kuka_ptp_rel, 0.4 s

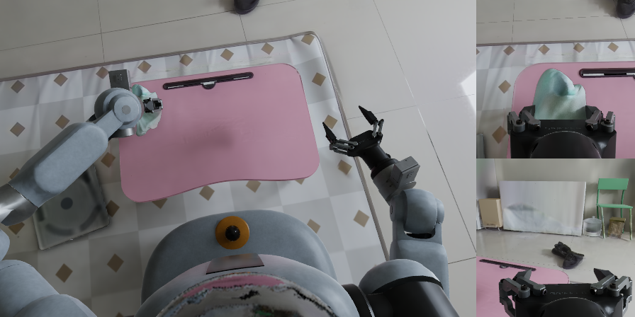R joints -100 74 57 119 18 -12 -32, 423 -318 194, 93 27 -25, 29 -96 3, 102. L joints 11 -46 44 -90 -110 33 -54, 593 200 58, 47 -1 -88, -2 -100 0, 81. Camera 83 -4 1015, 30 -5 -95, -15 -99 0

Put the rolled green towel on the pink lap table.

L: PTP_REL {A1 -0.86, A2 -1.76, A3 3.89, A4 2.89, A5 0.79, A6 -2.86, A7 2.36}
L: GRIP(40.0)
